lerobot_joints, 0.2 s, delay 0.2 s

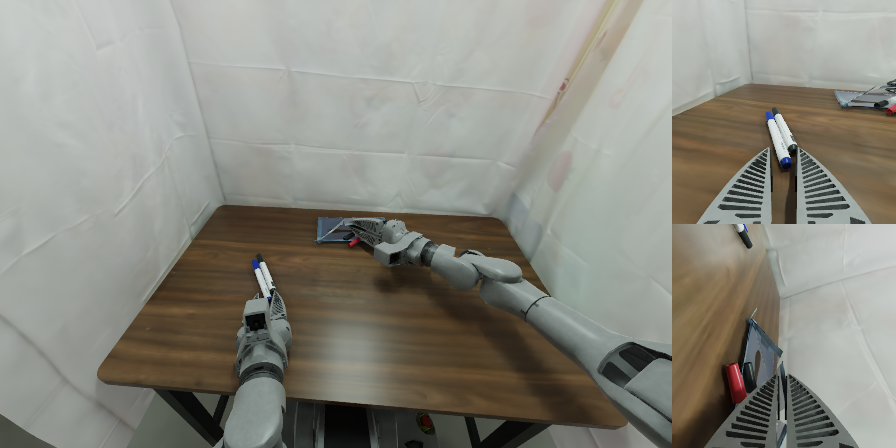R joints -52 -35 -33 -74 -46 27 -1, 527 -38 58, 71 69 -17, 25 -1 97, 8. L joints 115 6 20 -131 -1 16 32, 289 187 20, 91 20 -36, 21 -98 -1, 31. Base. Camera -112 24 567, 78 -1 -62, -1 -100 0
{"right_j1.pos": -51.7, "right_j2.pos": -34.8, "right_j3.pos": -33.5, "right_j4.pos": -73.7, "right_j5.pos": -45.6, "right_j6.pos": 27.5, "right_j7.pos": -1.2, "right_grip.pos": 7, "left_j1.pos": 114.6, "left_j2.pos": 5.7, "left_j3.pos": 19.9, "left_j4.pos": -131.1, "left_j5.pos": -0.6, "left_j6.pos": 15.8, "left_j7.pos": 32.0, "left_grip.pos": 26, "forward.pos": 0.0, "left.pos": 0.0, "turn_left.pos": 0.0}

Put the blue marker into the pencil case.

{"right_j1.pos": -51.7, "right_j2.pos": -34.8, "right_j3.pos": -33.5, "right_j4.pos": -73.7, "right_j5.pos": -45.6, "right_j6.pos": 27.5, "right_j7.pos": -1.2, "right_grip.pos": 2, "left_j1.pos": 114.5, "left_j2.pos": 5.8, "left_j3.pos": 18.4, "left_j4.pos": -129.6, "left_j5.pos": -1.6, "left_j6.pos": 13.7, "left_j7.pos": 31.5, "left_grip.pos": 27, "forward.pos": -0.2, "left.pos": -0.2, "turn_left.pos": 0.0}
